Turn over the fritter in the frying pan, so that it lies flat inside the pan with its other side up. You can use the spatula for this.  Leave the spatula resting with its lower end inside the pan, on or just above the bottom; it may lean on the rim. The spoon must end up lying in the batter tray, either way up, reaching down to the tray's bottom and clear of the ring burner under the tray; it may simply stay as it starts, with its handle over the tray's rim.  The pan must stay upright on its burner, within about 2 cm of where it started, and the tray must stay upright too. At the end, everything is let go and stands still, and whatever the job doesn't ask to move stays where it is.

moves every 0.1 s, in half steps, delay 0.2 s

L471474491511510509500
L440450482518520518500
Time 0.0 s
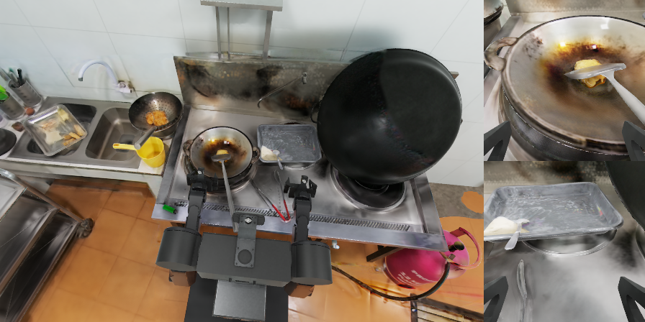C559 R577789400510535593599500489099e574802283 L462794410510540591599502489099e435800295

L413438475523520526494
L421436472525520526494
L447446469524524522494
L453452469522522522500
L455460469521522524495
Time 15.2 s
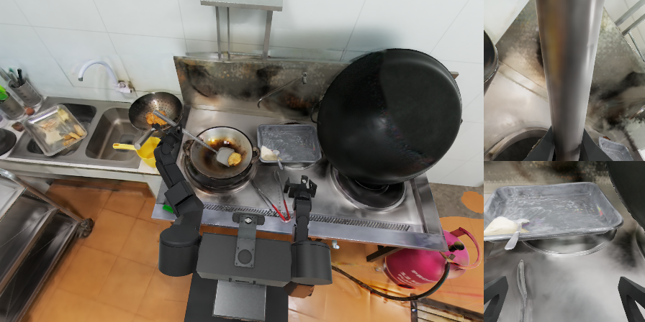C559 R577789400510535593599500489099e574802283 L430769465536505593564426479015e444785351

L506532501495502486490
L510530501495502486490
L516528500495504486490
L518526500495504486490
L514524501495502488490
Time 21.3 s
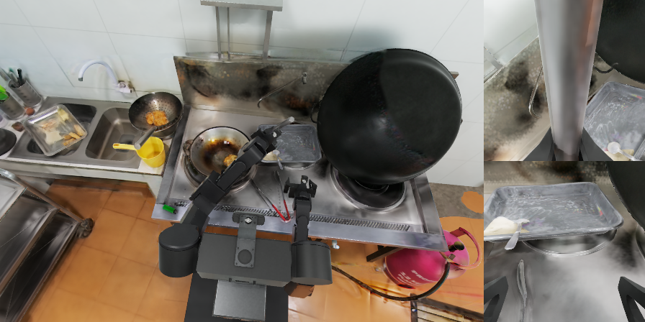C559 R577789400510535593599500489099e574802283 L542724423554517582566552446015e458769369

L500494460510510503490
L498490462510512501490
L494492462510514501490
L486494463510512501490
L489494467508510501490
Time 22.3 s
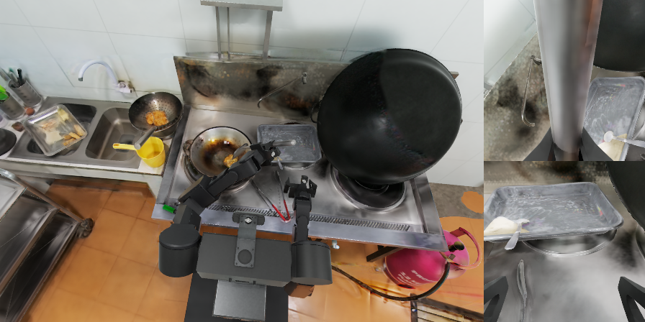C559 R577789400510535593599500489099e574802283 L541730411565516574550565443015e447770367

L496488478506506499490
L496484482504504498490
L498482484504504496490
L498482484506504495490
L498484484506502495490
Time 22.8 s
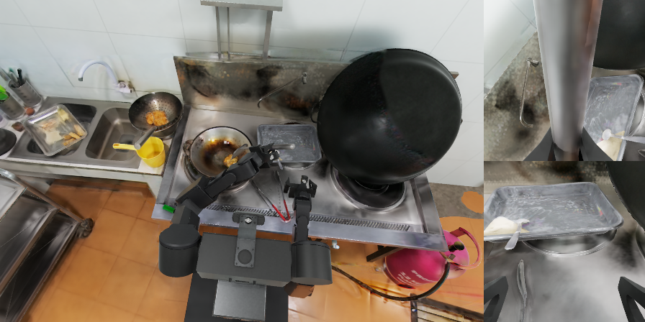C559 R577789400510535593599500489099e574802283 L540731410567516573548566442015e445770367

L497484486506502497490
L497488490
L498492496
L498496498
hold
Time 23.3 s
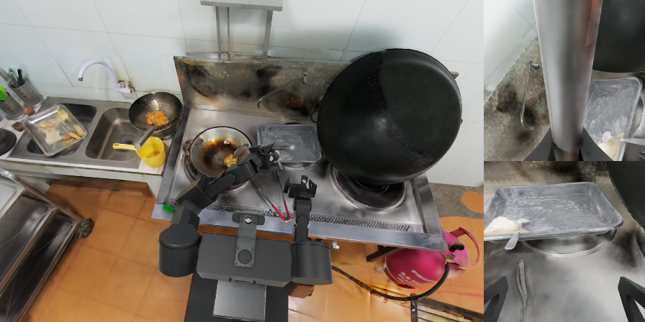C559 R577789400510535593599500489099e574802283 L540730408568514572548566442015e445770367

hold
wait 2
L515514510500488500490
L530526519500476500490
L550544519494476499490
L555552522492476501490
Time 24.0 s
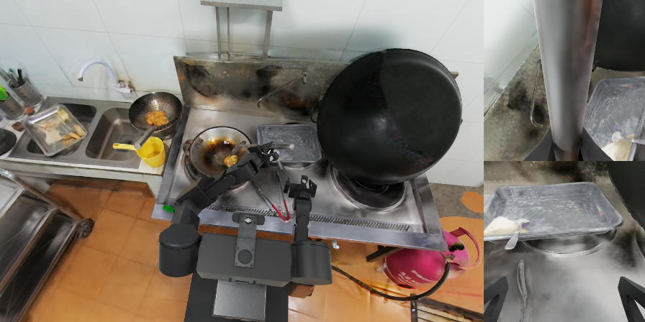C559 R577789400510535593599500489099e574802283 L539729410560510580554568451015e448771366

L544552532492474503490
L542552536492472503490
L542552536492472503490
L542554534492474503490e558494498
L529548523494486503490e527490505
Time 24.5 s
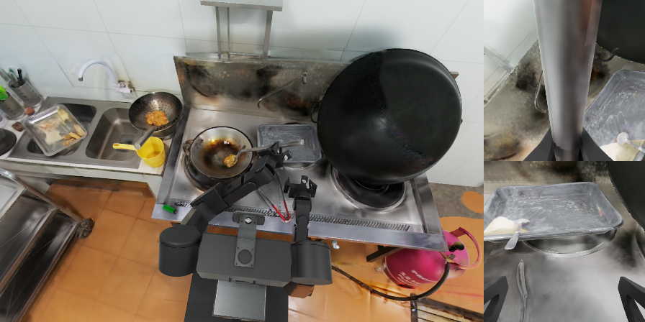C559 R577789400510535593599500489099e574802283 L548737417538510592566567466015e462775363

L515540512497496506490
L503518510
L503516508
L501520508e489488513
L497522508e486486516
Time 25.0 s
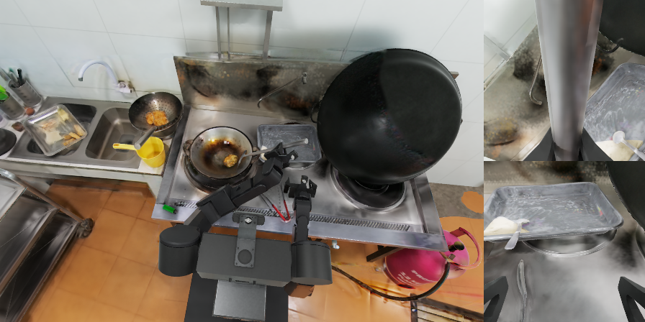C559 R577789400510535593599500489099e574802283 L551742419533511594568566468015e467775363

L491528513495500507490
L484528516494500505490
L478526518
L474524519
L476520517
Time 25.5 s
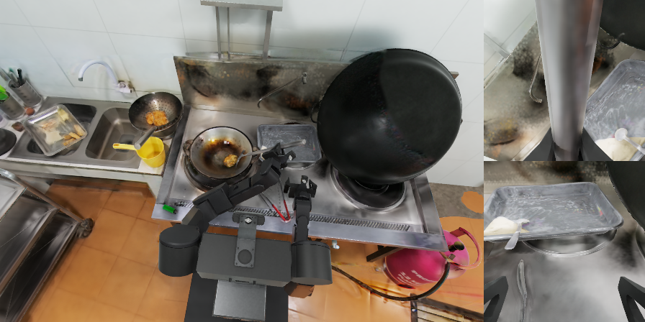C559 R577789400510535593599500489099e574802283 L548745421533512594567567468015e462774364

L477516514
L481512510
L490506505e487492507
L492504505e487492507
L490508505
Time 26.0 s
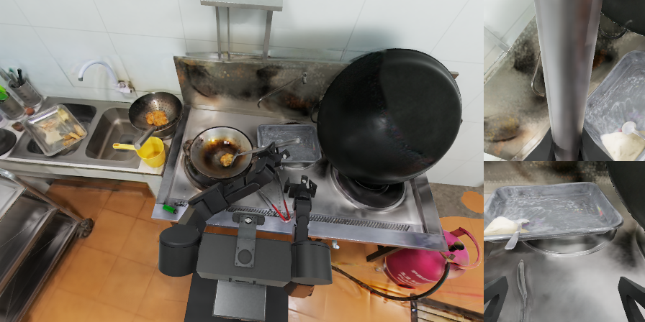C559 R577789400510535593599500489099e574802283 L543748424532513594567567468015e457774364

L489508507
L489508507
L494504503
hold
hold
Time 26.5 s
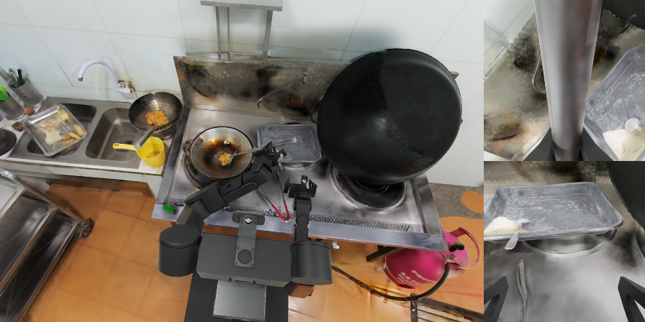C559 R577789400510535593599500489099e574802283 L540749425532513594566568468015e455774365

hold
hold
hold
hold
L503486492500502500490
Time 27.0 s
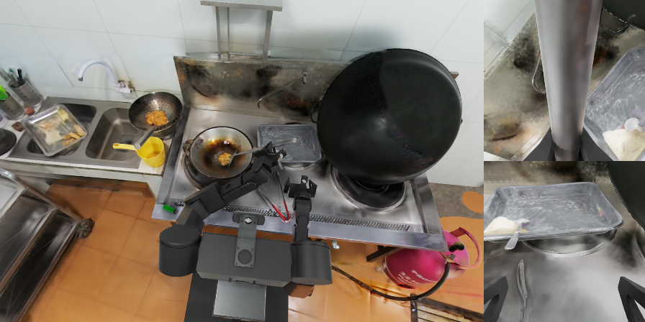C559 R577789400510535593599500489099e574802283 L541749425533513594566567467015e454773365

L506468483500506500490
L509460469504514504490
L508456459509518505490
L493482448511524509490
L488506441513532513490
L472526441514534517490
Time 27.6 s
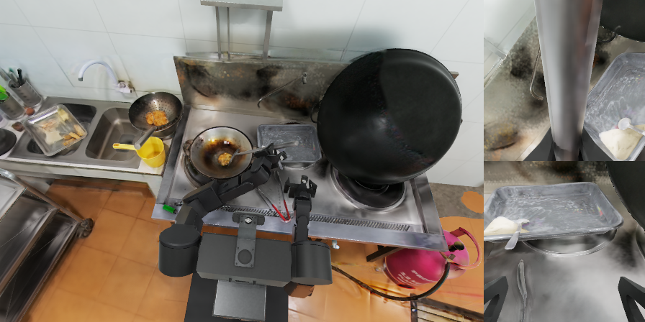C559 R577789400510535593599500489099e574802283 L542744417543514589559570460015e449771366

L464536443512532517490
L460538444514530515490
L456536446513528513490
L466528463509518509490
L464528468509518507490
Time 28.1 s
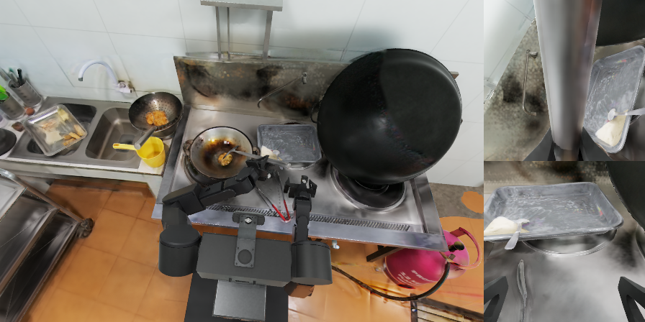C559 R577789400510535593599500489099e574802283 L534752404566510575538582456015e429769362

L462532462513522509490
L456532464513518511490
L449542473513514511490
L455538469515520508490e435488458
L455540469513518509490
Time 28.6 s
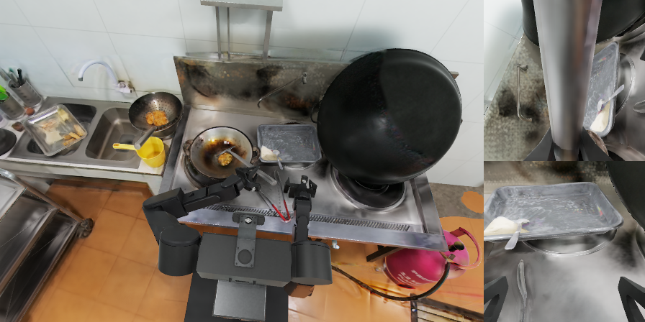C559 R577789400510535593599500489099e574802283 L524759396577509564524588459015e411765355

L449550475513512511490
L455552476517514510490
L458558478517512510490
L462574486513508511490
L465588494511504511490
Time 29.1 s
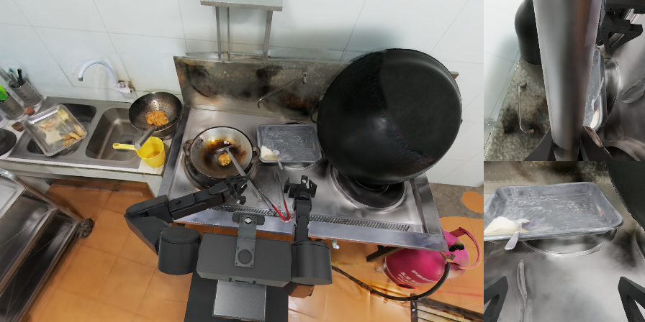C559 R577789400510535593599500489099e574802283 L515768387586504551514594469015e399762346

L470588497511504511490
L478562502505500510490
L483556506505498508490
L488550501509500505490
L488556503507498507490
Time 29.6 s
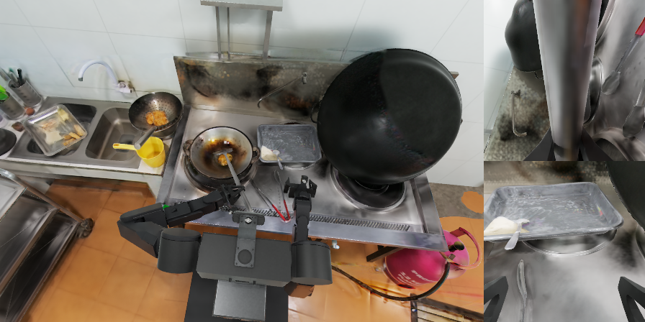C559 R577789400510535593599500489099e574802283 L510782384588504547508597476015e395764340

L492554501505498508490
L494542501505500506490
L500532500504500504490
L502528502
L504526500504500502490
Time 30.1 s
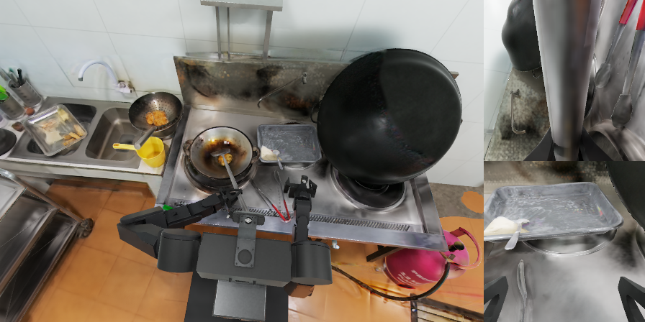C559 R577789400510535593599500489099e574802283 L508791384588505547505598481015e395765338

L504526502506500503490
L502528500
L504526500
L502520500
L504514502
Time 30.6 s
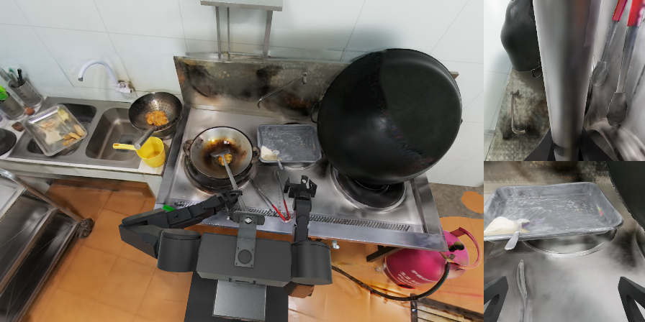C559 R577789400510535593599500489099e574802283 L508794383588504548504599483015e397767337

L502512502
L502512502
L502512502
L502512502
L502508502
L502506500
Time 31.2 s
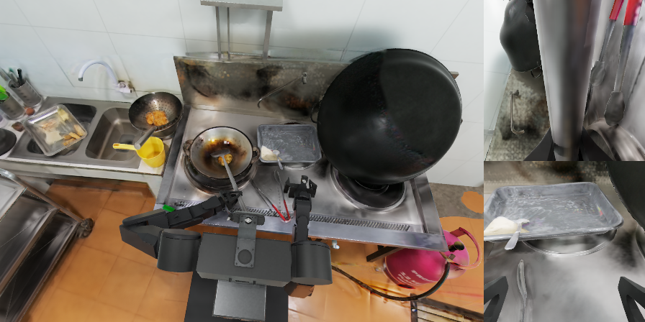C559 R577789400510535593599500489099e574802283 L508795384588504548504599484015e397768337

L500506500
L500504500
L500504500
hold
L500502500500500502519
L500502500500500502519
L500500500502500500517
L500496502
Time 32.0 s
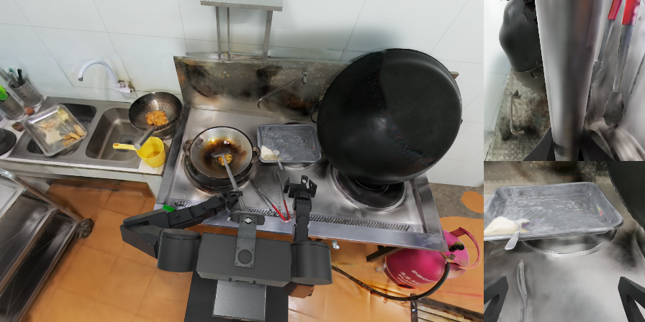C559 R577789400510535593599500489099e574802283 L508796383588505547503599484031e397768337

hold
hold
hold
L479498490500500500527
L462496478500500500527
L438494466500500502516
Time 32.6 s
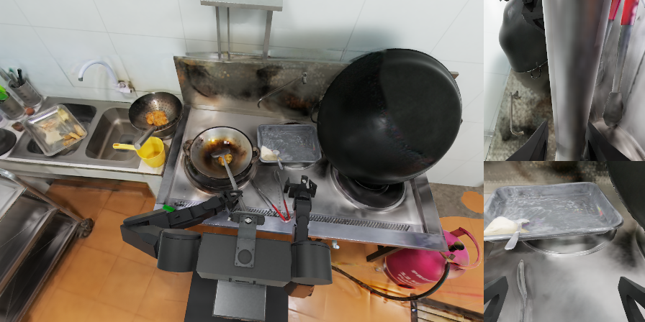C559 R577789400510535593599500489099e574802283 L508796383588504547504599485043e396767336

L430486461
L457484472
L467468475
L463446472
L459418472
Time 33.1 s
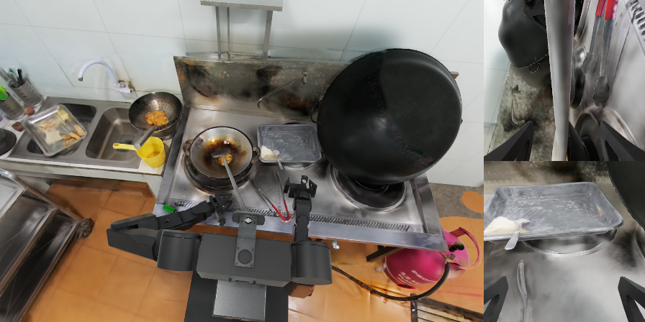C559 R577789400510535593599500489099e574802283 L496796377588506548502599484058e387759331

L466408481
L493426487501502494500
L503454492503504494500
L500482500
L500486502
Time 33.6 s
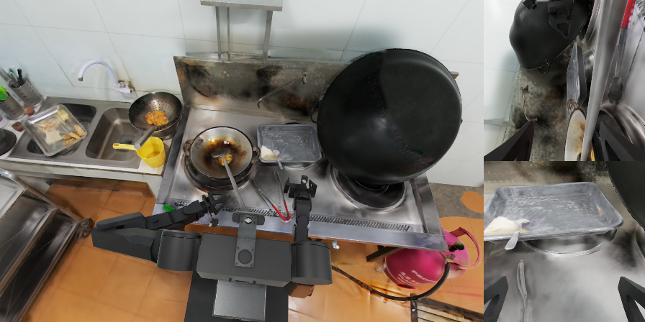C559 R577789400510535593599500489099e574802283 L489784373588506547502599484058e381750328

L500486502
L502486502
L502488500
L502490500
L500496500
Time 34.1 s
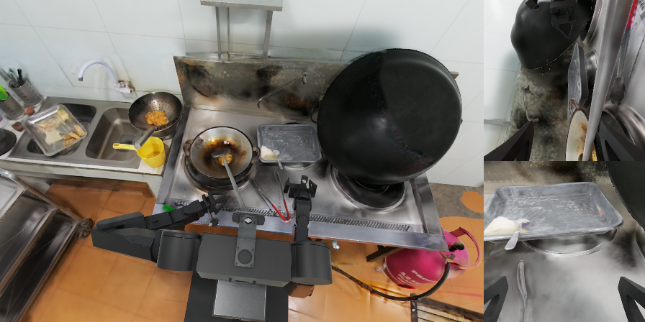C559 R577789400510535593599500489099e574802283 L490782373588505547503599484058e381750328

hold
hold
hold
hold
hold
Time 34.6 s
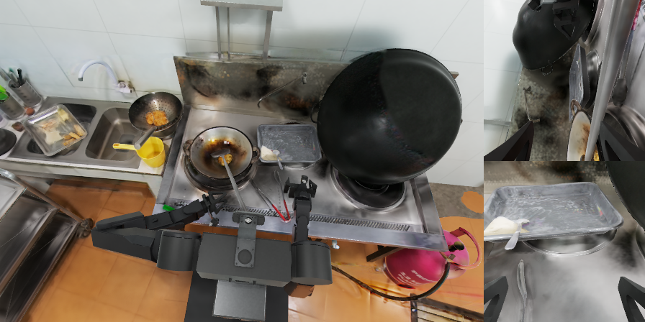C559 R577789400510535593599500489099e574802283 L490782373588504547504599485058e381750328

hold
hold
hold
hold
hold
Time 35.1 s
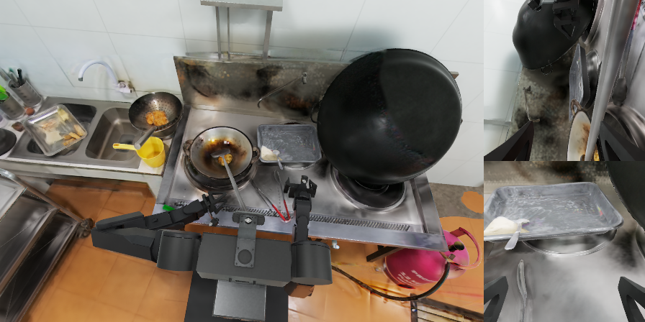C559 R577789400510535593599500489099e574802283 L490782373588504547503599485058e380750328

hold
hold
hold
hold
hold
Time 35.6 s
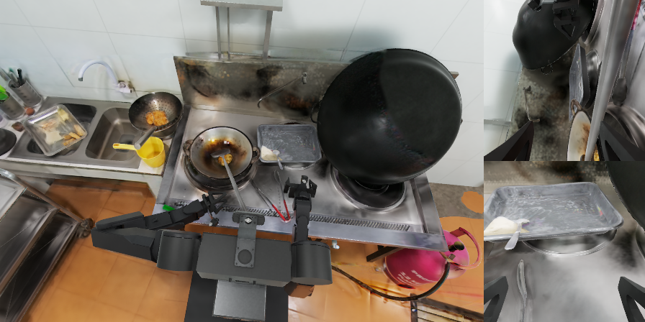C559 R577789400510535593599500489099e574802283 L490782373588504547503599485058e380750328

done
